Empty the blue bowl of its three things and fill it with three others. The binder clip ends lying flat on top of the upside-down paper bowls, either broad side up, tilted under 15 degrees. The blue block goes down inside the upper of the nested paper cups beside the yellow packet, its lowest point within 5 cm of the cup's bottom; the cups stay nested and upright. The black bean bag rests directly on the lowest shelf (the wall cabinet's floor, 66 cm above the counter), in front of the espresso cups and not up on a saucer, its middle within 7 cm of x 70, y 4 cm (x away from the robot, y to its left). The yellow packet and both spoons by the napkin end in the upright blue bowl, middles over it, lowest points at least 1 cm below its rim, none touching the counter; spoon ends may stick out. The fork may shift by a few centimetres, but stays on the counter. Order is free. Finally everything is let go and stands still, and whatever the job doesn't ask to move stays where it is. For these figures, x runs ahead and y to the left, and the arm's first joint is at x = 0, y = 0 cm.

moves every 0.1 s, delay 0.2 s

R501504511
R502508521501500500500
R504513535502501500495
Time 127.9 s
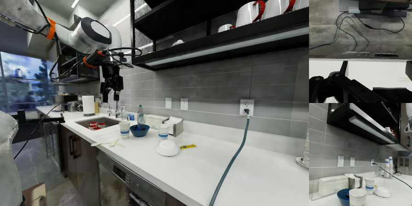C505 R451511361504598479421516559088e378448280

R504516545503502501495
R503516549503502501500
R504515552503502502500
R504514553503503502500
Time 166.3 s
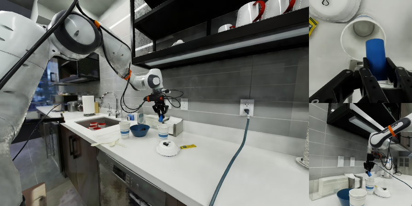C505 R516545437518598512422506562030e432456336

R505496500507506501490
R504495501506505501490
R502494502506504501490
R501495504506505501490
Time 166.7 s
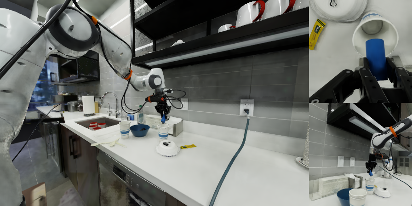C505 R520545433521597515427505568030e431455335

R499498506506505501490
R498500507506505501490
R497499507505503501490
R496497507504502501490
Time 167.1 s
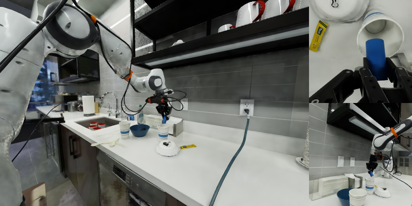C505 R522546432523596516431504572030e431454334

R496494508504501501490
R497492508503500501490
R497491508503500501490
R497491509503500501490
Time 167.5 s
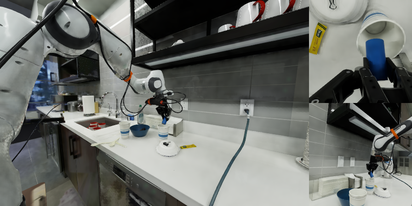C505 R522548432523596517432503574030e431454333

R497492508503500502490
R497495507
R498497506
R500500504
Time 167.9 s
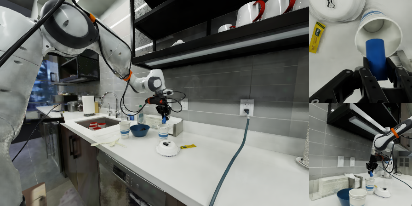C505 R521546432523596519433501574030e431454333

R502500502
R503501501
R503501501
R502501501
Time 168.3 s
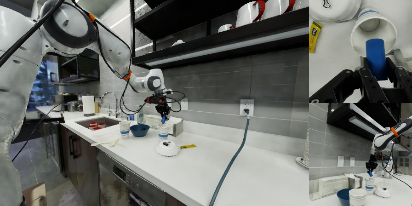C505 R520545433522595520433500574030e430454333

R501502501
R501502501
R500502501
R500502500
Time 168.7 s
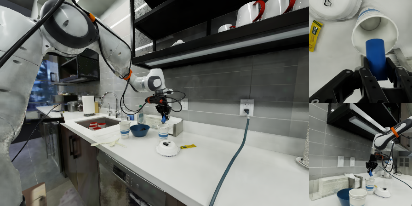C505 R521545434522595520433500574030e431454333

hold
hold
hold
hold
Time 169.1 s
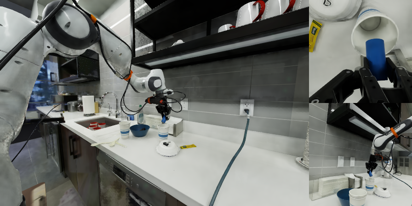C505 R521546434522596520432500574030e431454333

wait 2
R498509499
R496518499
R495526499
R495530499
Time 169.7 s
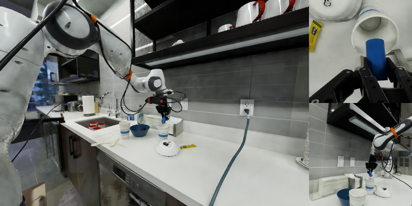C505 R521546434521596519432500574030e431454334

R497529500
R499526501
R500523501502500497490
R500521501502500497490
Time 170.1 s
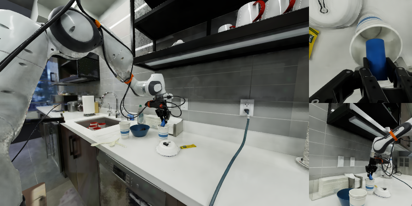C505 R520554433519596518432500574030e433456335

R500515500502500497490
R500513500501500497490
R500512499501500497490
R501512499501500497490
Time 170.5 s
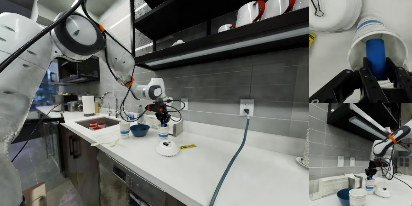C505 R519560434519596518432499573030e434457336

R501510499501500496490
R501510499502500496490
R501510499501500496490
R501509499501500497490
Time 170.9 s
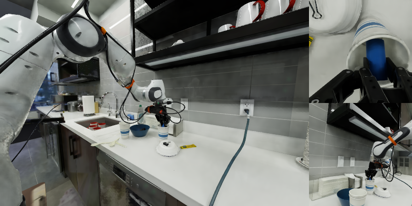C505 R519563434519596518432499573030e435458337

R501508499501500497490
R502507499501500496490
R502505499501500496490
R501505499501500496490
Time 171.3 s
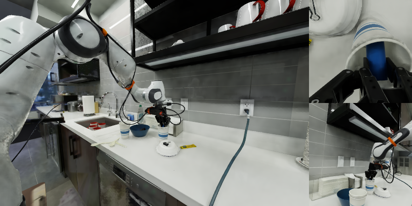C505 R519565434519596519432499573030e436459338

R501504498501500496490
R501503498501500496490
R501503498501500496514
R501502498501500496507
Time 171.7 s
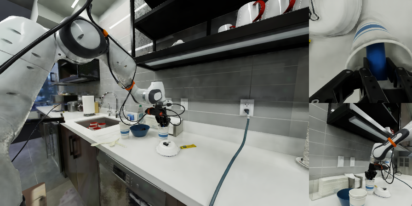C505 R519565434519596519432499573030e436459338

R501502497500501497507
R500501497
R500499498
R499497499
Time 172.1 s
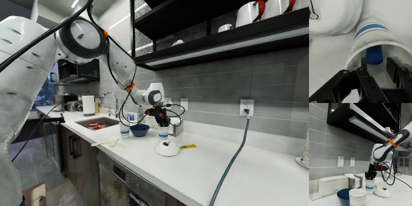C505 R520567434521596520431500573036e436459338

R499497499
R499497499
R499498498
R499499498
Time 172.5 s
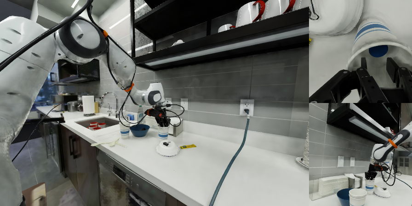C505 R520566434522596519432501574036e436459338

hold
hold
hold
hold
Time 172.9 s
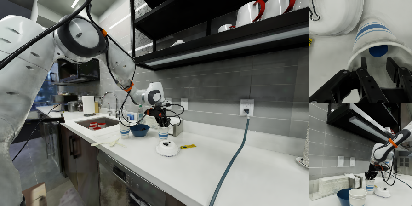C505 R520566433522596519433501574036e435458337

hold
R500489500
R500477500
R500456500
R499440500
R486451508497501502506
R472469516494503503506
R463489523492504504500
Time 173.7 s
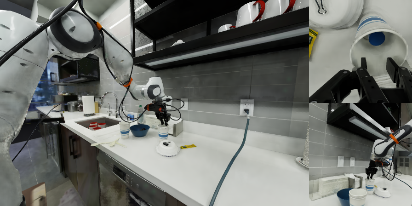C505 R520555433523595519433501574037e432456335

R460505527491505504500
R463513528492505504500
R466516529492505503500
R479514523494503503500
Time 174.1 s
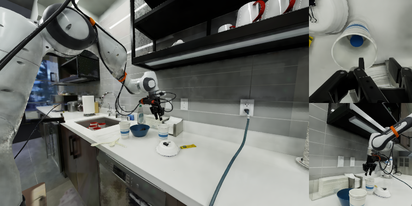C505 R508549438521597512436505577043e428454336

R479515524494503503510
R476515525493504503510
R471516528491505503507
R476514526493504503500
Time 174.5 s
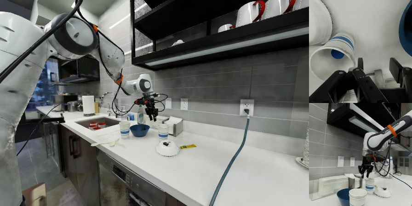C505 R498553443520598505439508579049e426455340

R475514528493504503505
R474516528492504504505
R470517530491505504500
R476515527493504503500
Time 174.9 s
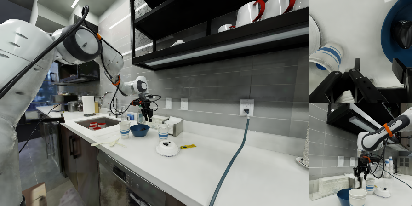C505 R488556448518598498442513580056e426459345

R477514527494504503507
R481513524494503503507
R482512522495503503500
R484511521495503503500
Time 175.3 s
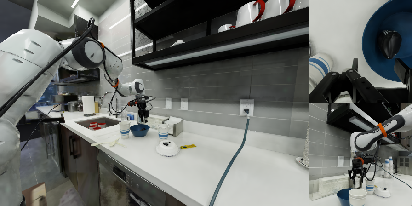C505 R480559454516598490445517582062e425463352

R486511519496502503500
R490509516497502503500
R492508514497501503500
R493508512497501503500
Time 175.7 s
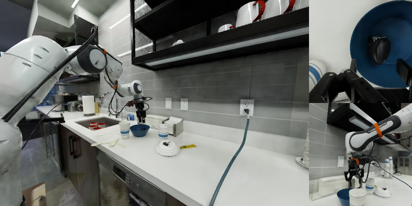C505 R475561457515598486447519583065e425466356

R492508512497501503500
R491508513497501503500
R490508513497501503500
R491508512498501503500
